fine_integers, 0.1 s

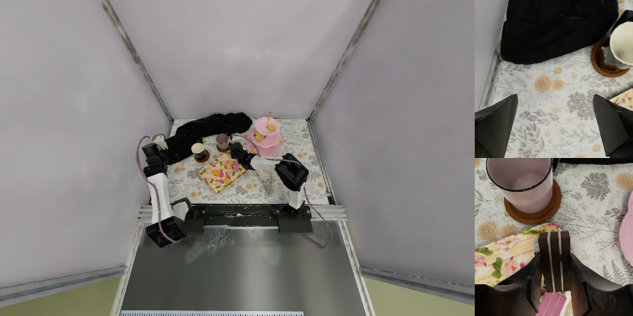R 377 38 109, 83 30 -47, 33 -94 -2, 28. L 264 397 223, 79 18 -59, 22 -97 0, 83. Camera -168 3 961, 49 2 -87, 0 -100 -2
37672,3814,10924,-25065,-4182,-15029,2754,26409,39687,22347,-26939,-3046,-13705,8322

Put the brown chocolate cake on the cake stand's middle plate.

35502,-3935,13409,-25823,-3522,-15265,2089,26406,39693,22369,-26931,-3047,-13710,8344
